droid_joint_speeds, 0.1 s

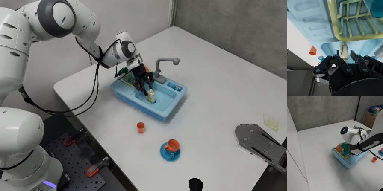R joints 40 55 -26 -95 -17 132 124, 628 69 107, 1 -59 -81, 100 3 -1, 45. Camera 98 -436 878, 47 48 -74, 72 -69 1

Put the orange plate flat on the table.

[-0.29, -0.38, 0.27, 0.00, 0.50, -0.09, -0.47, 0.49]
